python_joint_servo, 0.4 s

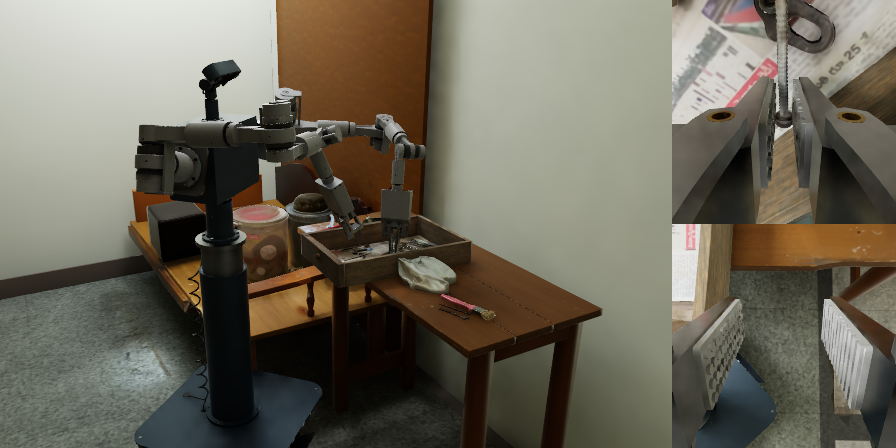R joints 3 67 15 -100 76 68 48, 419 -37 200, 29 31 -90, 74 -67 0, 41. L joints 13 56 -15 -79 85 -67 37, 473 216 68, 4 -24 -97, 100 -2 4, 8. Camera 929 -1619 846, -32 88 -34, 94 34 0
right.servo_j([0.052, 1.173, 0.253, -1.748, 1.329, 1.194, 0.843])
right.gripper.move(0.041)
left.servo_j([0.221, 0.979, -0.257, -1.384, 1.484, -1.165, 0.639])
left.gripper.move(0.008)

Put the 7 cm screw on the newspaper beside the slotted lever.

right.gripper.move(0.043)
left.servo_j([0.333, 0.995, -0.449, -1.202, 1.527, -1.293, 0.813])
left.gripper.move(0.004)
